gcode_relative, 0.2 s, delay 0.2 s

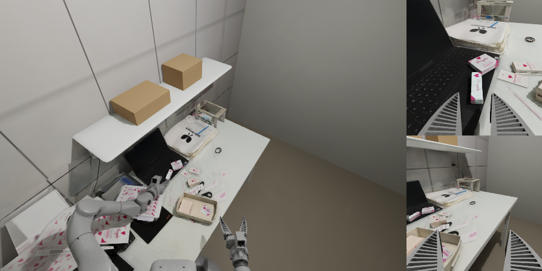R 347 -258 236, 94 0 -33, 0 -100 -1, 119. L 690 173 67, 80 -22 -56, -26 -97 0, 55. Camera -63 -61 1311, 70 -3 -72, -1 -100 3

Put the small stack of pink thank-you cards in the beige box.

T2 G91 G1 X6.9 Y-2.0 Z-9.4 A0.0 B0.0 C0.0 S57.2
